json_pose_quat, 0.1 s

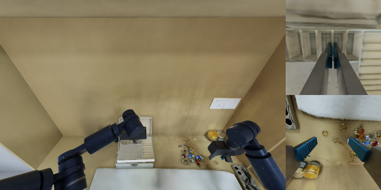R 451 -453 74, 9 0 -100, -1 100 0, 69. L 546 53 90, 18 -5 -98, 1 -100 5, 3. Base. Camera 145 1 716, 85 0 -52, 0 -100 0
{"right": {"position": [0.451, -0.453, 0.074], "rotation": [0.045, -0.002, 0.999, 0.002], "gripper": 0.069}, "left": {"position": [0.546, 0.053, 0.090], "rotation": [0.023, 0.996, 0.006, 0.090], "gripper": 0.003}, "base": [0.000, 0.000, 0.000]}

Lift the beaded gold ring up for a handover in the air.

{"right": {"position": [0.450, -0.453, 0.074], "gripper": 0.033}, "left": {"position": [0.549, 0.053, 0.088], "rotation": [0.032, 0.996, 0.001, 0.088], "gripper": 0.000}}
